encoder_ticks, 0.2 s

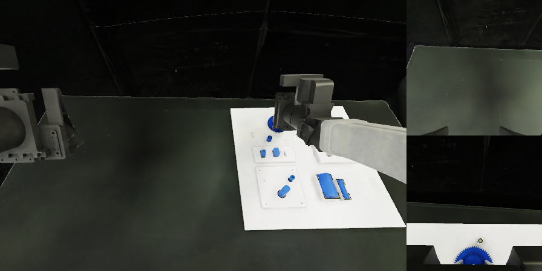R joints 1 118 72 10 1 0, 529 -240 37, 81 1 -59, 2 -100 1, 29. L joints 1 71 72 -42 1 0, 330 253 234, 75 0 -67, 1 -100 1, 73. Camera 136 -12 539, 56 1 -83, 0 -100 -2
2063,3392,2872,2157,2056,2047,29,2058,2857,2863,1565,2057,2046,73

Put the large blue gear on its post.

2064,3404,2896,2092,2060,2045,0,2058,2857,2863,1565,2057,2046,73
